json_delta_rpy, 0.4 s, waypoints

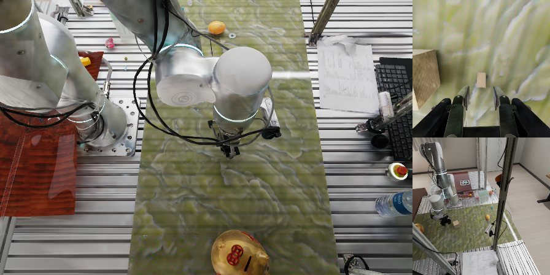R 414 -80 24, 0 0 -100, 23 -97 0, 33. Camera 355 -355 830, -1 36 -93, 100 1 0

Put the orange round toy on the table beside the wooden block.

{"arm": {"position": {"x": 14.3, "y": 53.9, "z": 77.6}, "rotation": {"roll": 0.2, "pitch": -0.4, "yaw": -0.2}, "grip": 0.38}}
